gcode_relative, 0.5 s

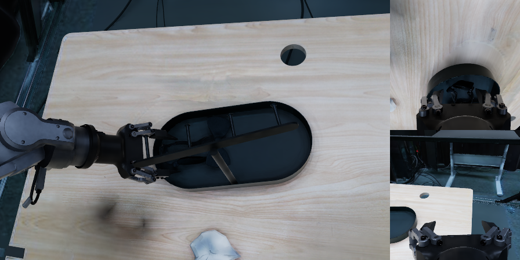R 423 -203 202, 81 13 -57, 14 -99 -1, 90. L 494 228 32, 20 -56 -80, 98 18 11, 63. Camera 291 -1 706, 34 26 -90, 10 -97 -24

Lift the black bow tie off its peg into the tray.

T2 G91 G1 X-10.6 Y35.3 Z60.2 A-0.5 B-0.1 C0.1 S87.7
